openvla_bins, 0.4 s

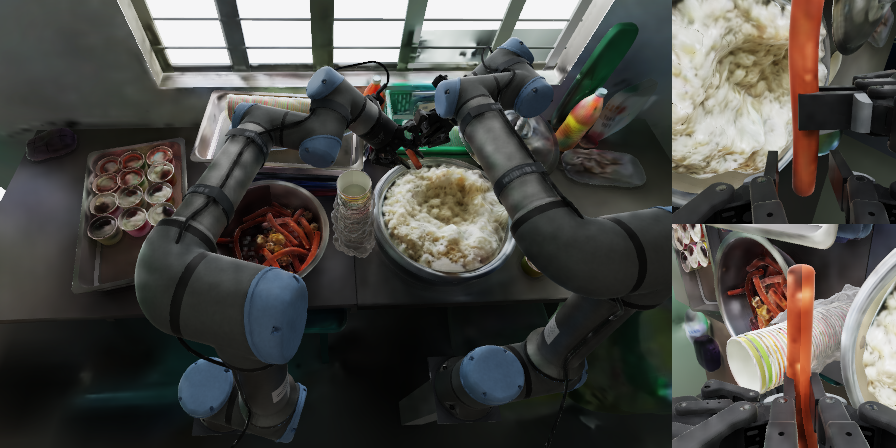R 189 -196 967, -68 57 46, 70 34 63, 12. L 191 -161 941, 71 39 58, 68 -57 -46, 37. Camera 1081, 1 -52 -86

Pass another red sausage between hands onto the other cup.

135 129 127 127 133 130 1 102 121 111 129 130 135 105
